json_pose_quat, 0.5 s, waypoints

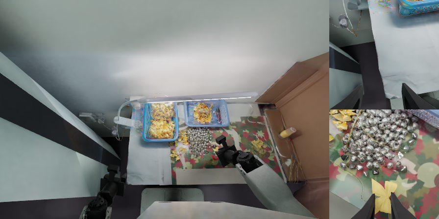R 350 -221 107, 40 26 -88, 51 -86 -1, 19. L 230 275 152, 63 -11 -77, -16 -99 0, 49. Base. Head 0 63. Camera 160 61 979, 45 0 -89, 1 -100 0
{"right": {"position": [0.350, -0.221, 0.107], "rotation": [0.073, -0.934, -0.257, -0.236], "gripper": 0.019}, "left": {"position": [0.230, 0.275, 0.152], "rotation": [0.028, 0.937, -0.078, 0.340], "gripper": 0.049}, "base": [0.000, 0.000, 0.000], "head": [0.000, 1.101]}

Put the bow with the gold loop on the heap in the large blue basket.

{"right": {"position": [0.457, -0.053, 0.110], "rotation": [0.070, -0.929, -0.272, -0.240], "gripper": 0.014}, "left": {"rotation": [0.028, 0.937, -0.078, 0.341]}}
